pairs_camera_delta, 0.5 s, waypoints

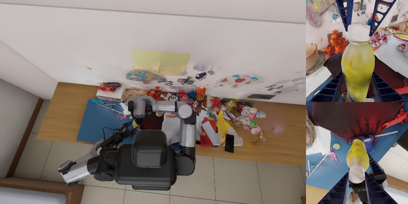R -133 146 1025, -13 39 91, 39 87 -32, 33. L -145 187 1098, 73 -54 43, 68 66 -33, 54. Camera 1244, -1 -34 -94

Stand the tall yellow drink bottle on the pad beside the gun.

R: rotation rx=+0.0 ry=+0.1 rz=+0.1 grip=+9 | L: position x=-1 y=+1 z=+1 rotation rx=-0.2 ry=-0.2 rz=+0.1 grip=-39
